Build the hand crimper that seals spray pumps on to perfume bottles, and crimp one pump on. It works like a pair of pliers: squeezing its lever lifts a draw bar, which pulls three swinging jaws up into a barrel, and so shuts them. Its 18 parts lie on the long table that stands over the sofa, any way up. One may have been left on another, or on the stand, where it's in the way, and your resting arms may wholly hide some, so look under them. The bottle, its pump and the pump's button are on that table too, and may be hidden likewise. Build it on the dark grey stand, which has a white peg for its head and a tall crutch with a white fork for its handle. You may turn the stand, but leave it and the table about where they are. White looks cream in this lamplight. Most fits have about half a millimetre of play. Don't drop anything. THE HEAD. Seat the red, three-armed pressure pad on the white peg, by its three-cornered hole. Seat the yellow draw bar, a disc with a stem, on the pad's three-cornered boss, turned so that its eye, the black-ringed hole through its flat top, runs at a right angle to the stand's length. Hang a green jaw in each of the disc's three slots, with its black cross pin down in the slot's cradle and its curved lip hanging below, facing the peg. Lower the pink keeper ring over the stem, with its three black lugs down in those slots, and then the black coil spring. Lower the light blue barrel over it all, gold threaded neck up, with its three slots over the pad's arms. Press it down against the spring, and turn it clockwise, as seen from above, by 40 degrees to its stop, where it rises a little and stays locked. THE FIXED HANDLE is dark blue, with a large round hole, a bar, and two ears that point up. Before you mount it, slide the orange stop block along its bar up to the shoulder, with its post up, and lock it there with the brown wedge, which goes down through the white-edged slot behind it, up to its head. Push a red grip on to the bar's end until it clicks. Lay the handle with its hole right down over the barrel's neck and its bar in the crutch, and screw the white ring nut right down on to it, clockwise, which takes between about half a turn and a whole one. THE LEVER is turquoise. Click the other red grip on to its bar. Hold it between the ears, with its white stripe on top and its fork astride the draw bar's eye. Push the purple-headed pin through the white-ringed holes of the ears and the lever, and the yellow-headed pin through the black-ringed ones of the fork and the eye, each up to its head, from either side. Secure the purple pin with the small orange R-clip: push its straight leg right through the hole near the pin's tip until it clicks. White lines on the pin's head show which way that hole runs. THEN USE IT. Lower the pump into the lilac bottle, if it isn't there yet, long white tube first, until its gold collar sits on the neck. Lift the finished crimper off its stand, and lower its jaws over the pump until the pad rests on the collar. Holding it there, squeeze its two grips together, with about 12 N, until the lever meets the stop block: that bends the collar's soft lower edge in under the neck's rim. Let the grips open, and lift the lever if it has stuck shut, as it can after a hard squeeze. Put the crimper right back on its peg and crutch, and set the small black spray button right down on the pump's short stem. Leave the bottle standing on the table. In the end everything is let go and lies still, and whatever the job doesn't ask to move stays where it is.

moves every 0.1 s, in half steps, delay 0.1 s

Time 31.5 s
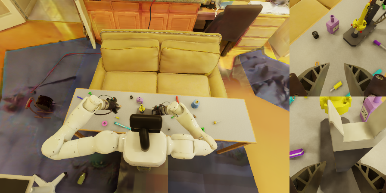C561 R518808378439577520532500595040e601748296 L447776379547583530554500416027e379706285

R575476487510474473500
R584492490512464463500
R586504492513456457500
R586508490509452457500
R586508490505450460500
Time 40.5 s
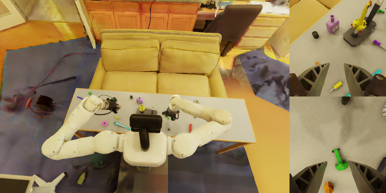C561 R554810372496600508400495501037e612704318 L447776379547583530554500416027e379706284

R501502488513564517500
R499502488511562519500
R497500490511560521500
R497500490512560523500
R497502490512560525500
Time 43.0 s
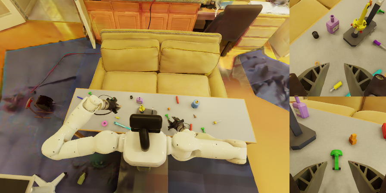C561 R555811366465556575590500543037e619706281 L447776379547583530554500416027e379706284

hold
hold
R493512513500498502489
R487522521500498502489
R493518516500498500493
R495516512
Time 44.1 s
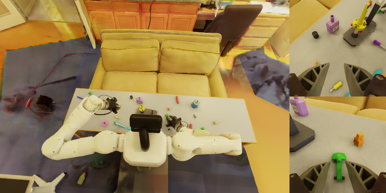C561 R551817372463556574590501544026e619711291 L447776379547583530554500416027e379706284

R499508510
R497508512
R499508510
R500504504
hold
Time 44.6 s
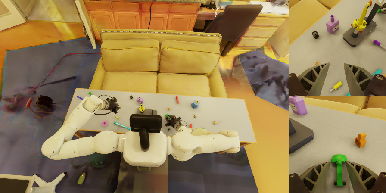C561 R550819374463556574590501544026e619712295 L447776379547583530554500416027e379706284

R504502500500500500473
R504502500500500500473
R502500500500500498487
R502500500500500498493
R502502500500500500493
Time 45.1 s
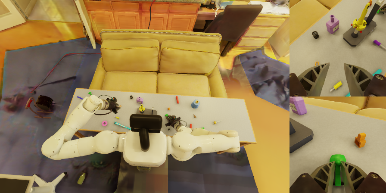C561 R551819374463556574590500544008e619712295 L447776379547583530554500416027e379706284

R502502500500500500493
hold
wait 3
L476500502
L454500505
L429500511
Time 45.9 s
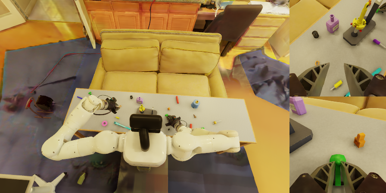C561 R551819375463556574590500544007e619712295 L443776379547583530554500416027e379706283

L417500512
L421500511
L434500508
L464500504
L486502503
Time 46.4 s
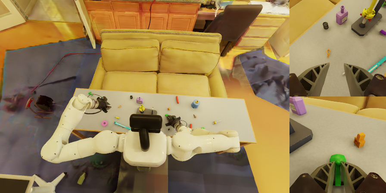C561 R551819375463556574590500544007e619712294 L427776381547583530554500416027e379706280

hold
hold
R500472500
R500446500
R496412506
R495394508
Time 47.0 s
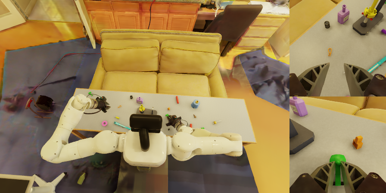C561 R552811373464558573590500544007e619708285 L426776381547583530554500416027e379706280

R495386510
R495384512
R495390512
R495398510e482470441
R495438508e490478473
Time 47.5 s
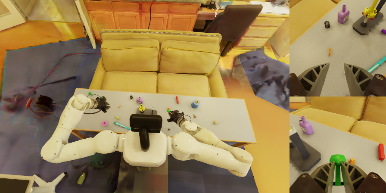C561 R551786374464557573590501544007e617701266 L426776381547583530554500416027e379706280

R496476506
R498494502
R498494502
R498494502
R498494502
R500496502
hold
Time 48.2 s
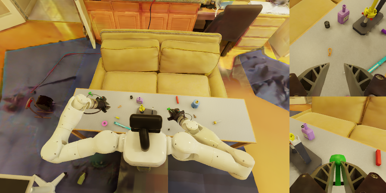C561 R551783374463556574590500544007e616699264 L426776381547583530554500416027e379706280

R492496505502498500493e500502504
R473488512506490502493e505506514
R445476520512478503493e510512531
R424468525516466503493e513518547
R402458527522456503493e514522563
R381450522526448502493e513524577
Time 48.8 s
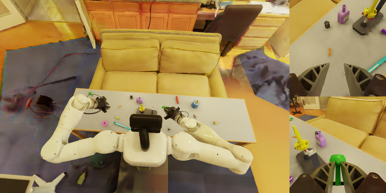C561 R534776378444546569576496564007e618702274 L426776381547583530554500416027e379706280

R368448509528438500493e510524592
R361446491532430498493e503520602
R362452471534424494493e495514613
R368464451535420488493e484502621
R385482435539416479493e472492624
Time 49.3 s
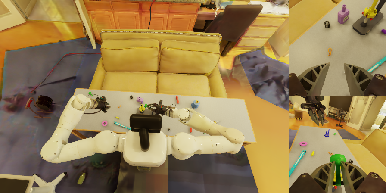C561 R501764373413535535527474593007e618706297 L426776381547583530554500416027e379706280

R407500426538414475493e460484623
R433514428540414469493e450474620
R460530439542416463493e437464614
R485540457543420459493e427456605
R509548479545424457493e420450594
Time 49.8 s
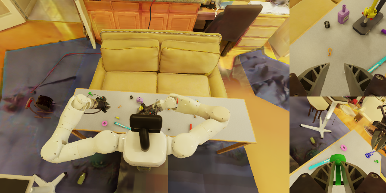C561 R483768353421557480446449566007e606700327 L426776381547583530554500416027e379706280

R524546504545428455493e415446580
R536540528545436451493e410446568
R539528549543444453493e413448554
R536514564541450457493e416450540
R533502570540458461493e424454529
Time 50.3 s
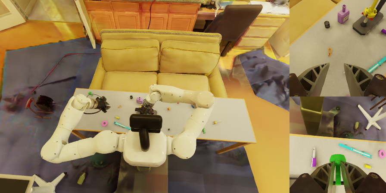C561 R491779357470592474405469500007e584688346 L426776381547583530554500416027e379706280

R524492567534466466493e433462520
R518488559528474472493e443470514
R511488547521480481493e458478507
R506490530513488489493e476486504
R501494514506496496493e490494501
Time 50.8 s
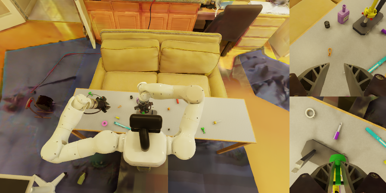C561 R497778371499600495405498470007e570680350 L426776381547583530554500416027e379706280

R500498504
hold
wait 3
R500530502
R500558502
R500550496
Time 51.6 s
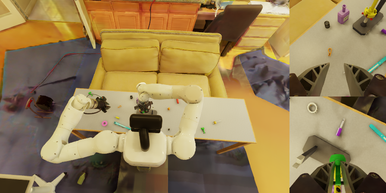C561 R497781373501600497405500469007e569681351 L426776381547583530554500416027e379706280

R500542498
R498544504
R500546500
R498534500
R496526504
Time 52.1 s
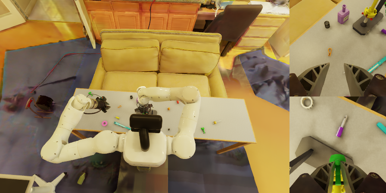C561 R497792373501600497405500469007e567687353 L426776381547583530554500416027e379706280

R496522506
R498518506
R498516504
R496514504
R496514504
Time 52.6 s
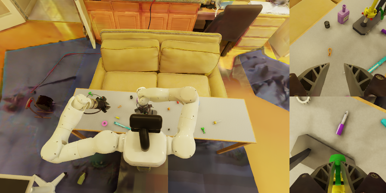C561 R497797375501600497405500469008e566690354 L426776381547583530554500416027e379706280

R498514504
R498512502
R498506500
hold
hold
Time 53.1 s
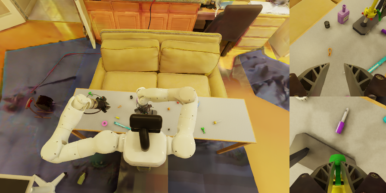C561 R496799375501600497405500469008e565692355 L426776381547583530554500416027e379706280

hold
R500506504504502502493
R499510508510502503493
R500508504508500503493
R500508500510500503493
R500510504516502505493
R500512498516500507493
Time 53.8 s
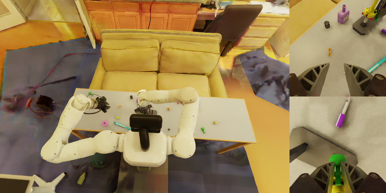C561 R496801378498600507404500470008e567692354 L426776381547583530554500416027e379706280

R500510498516498507493
R500510498518500505493
R500500500500500500493
R500500500500500500493
R498500506506502502493
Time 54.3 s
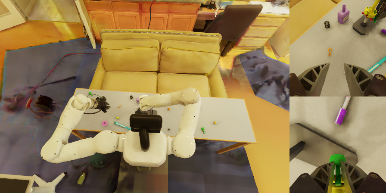C561 R495802378494598517405500470008e570693354 L426776381547583530554500416027e379706280

R500500498
hold
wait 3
R502500500500500500515
R502500500500500500515
R500500500500500500511
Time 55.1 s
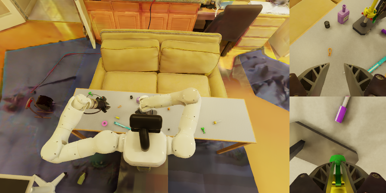C561 R495802378494598519404500470015e570693354 L426776381547583530554500416027e379706280

hold
hold
hold
hold
hold
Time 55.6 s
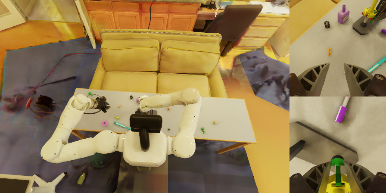C561 R495802378494598519404500470021e570693354 L426776381547583530554500416027e379706280

hold
hold
hold
R502472494
R503444490
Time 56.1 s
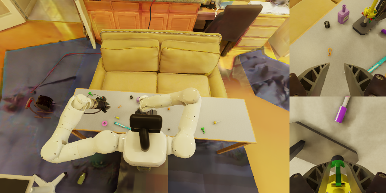C561 R496801377494598518404500471021e571691353 L426776381547583530554500416027e379706280

R502420494
R502412496
R500410500
R500414504
R500448504
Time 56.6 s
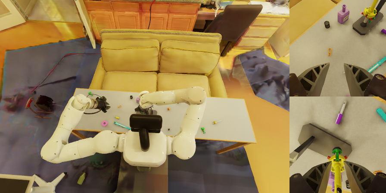C561 R496782376494598518404500471021e574683350 L426776381547583530554500416027e379706280

R500482504
hold
hold
R502502496498500500500e502504500
R501510484492504505500e508512499
R498520466483508509500e518524501
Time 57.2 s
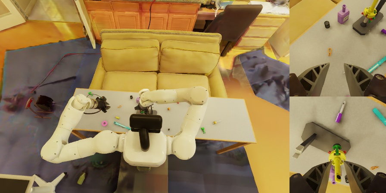C561 R496778375493598517404498471021e577682348 L426776381547583530554500416027e379706280

R495528450473512514500e526538500
R492532436465514516500e534552498
R491534424457518521500e542562491
R486530415450524525500e549570485
R484524409444528528500e552576474
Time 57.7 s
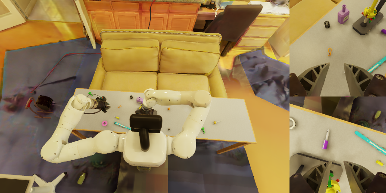C561 R495785359479597488403478487021e584692346 L426776381547583530554500416027e379706280

R482514407442532530500e556582464
R482502409438536532500e561584450
R482490417434540534500e560580438
R488482435432546535500e559574426
R497478452432552533500e558566412
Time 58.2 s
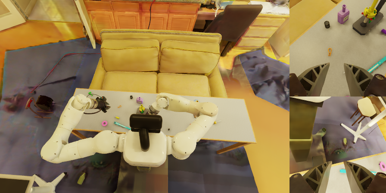C561 R489785334439562450421457543021e601713332 L426776381547583530554500416027e379706280

R508478471432558531500e555554400
R522482493434562528500e551538392
R541490513435566524500e547520389
R564504528437570518500e541500387
R591522536441572512500e535480389
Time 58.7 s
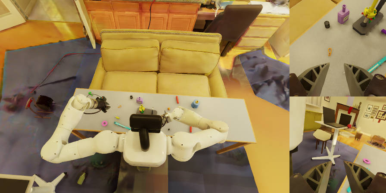C561 R495779332407519469466482592021e613722308 L426776381547583530554500416027e379706280

R613538537446572506500e529460398
R637552535450572499500e522444410
R658562524453572491500e515428425
R677568512457568483500e510416441
R688566497460564479500e503412462
